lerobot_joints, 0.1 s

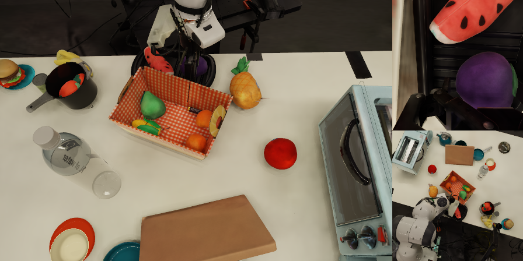R joints -17 19 -6 -156 26 175 -106, 328 -184 25, 0 -1 -100, -85 53 -1, 87. Camera 806 -366 631, -42 16 -89, 38 92 -2
{"j1.pos": -16.6, "j2.pos": 18.8, "j3.pos": -6.3, "j4.pos": -156.2, "j5.pos": 26.2, "j6.pos": 174.6, "j7.pos": -106.2, "grip.pos": 99}

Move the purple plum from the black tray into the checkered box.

{"j1.pos": -16.7, "j2.pos": 18.8, "j3.pos": -6.3, "j4.pos": -156.2, "j5.pos": 26.3, "j6.pos": 174.5, "j7.pos": -106.2, "grip.pos": 95}
